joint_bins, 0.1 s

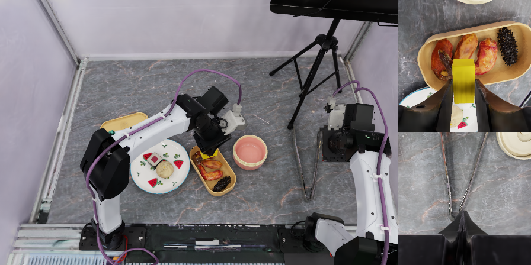R joints -12 60 56 -59 -5 -10, 216 -336 157, 47 0 -88, 0 -100 0, 0. L joints -46 108 90 -54 13 20, 258 3 110, 5 -37 -93, -93 -36 9, 24. Camera -169 7 969, 49 3 -87, 1 -100 -3

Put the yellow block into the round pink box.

128 128 128 128 128 128 0 125 133 135 127 128 124 0
